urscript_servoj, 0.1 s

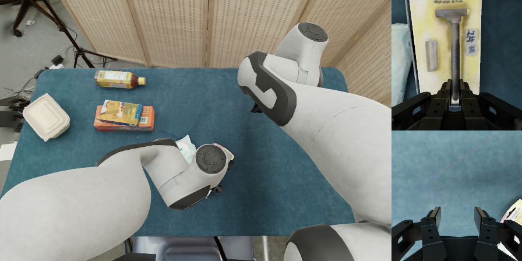R joints 11 24 -11 -106 16 129 44, 641 -204 163, 1 14 -99, -99 12 0, 47. L joints -3 17 -32 -142 21 154 -64, 372 -40 49, 0 1 -100, -56 -83 -1, 9. Camera 246 -19 852, 37 2 -93, 6 -100 0
servoj([0.1983, 0.4124, -0.1834, -1.8462, 0.2760, 2.2505, 0.7651]) # right
rq_move(114) # right
servoj([-0.0593, 0.2948, -0.5564, -2.4714, 0.3726, 2.6879, -1.1190]) # left
rq_move(227) # left

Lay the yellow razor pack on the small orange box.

servoj([0.0277, 0.1734, -0.6464, -2.4871, 0.2129, 2.6073, -0.9540]) # left
rq_move(255) # left
